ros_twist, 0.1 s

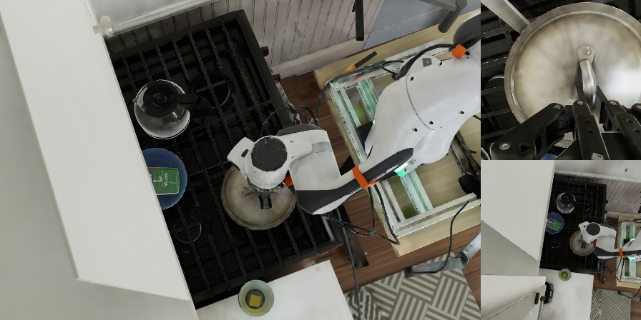R 402 12 184, 0 -1 -100, 28 96 -1, 14. Camera 559 264 1640, -9 -23 -97, -93 37 0

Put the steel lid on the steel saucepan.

twist: {linear: {x: 0.002, y: 0.001, z: -0.006}, angular: {x: 0.00, y: 0.00, z: 0.00}}
gripper: {position: 0.000}
